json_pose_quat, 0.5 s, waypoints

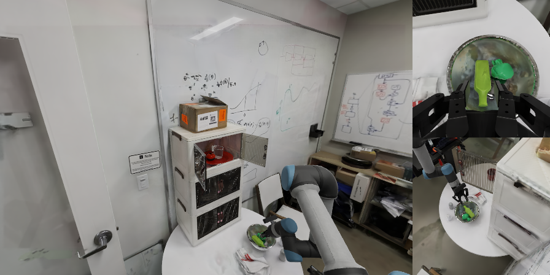R 579 -135 147, 57 -8 -82, -14 -99 0, 36. Camera 33 616 1107, 83 -47 -31, -50 -87 -1
{"arm": {"position": [0.579, -0.135, 0.147], "rotation": [0.019, 0.951, -0.067, 0.300], "gripper": 0.036}}

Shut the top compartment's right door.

{"arm": {"position": [0.582, -0.179, 0.297], "rotation": [0.019, 0.951, -0.065, 0.301]}}
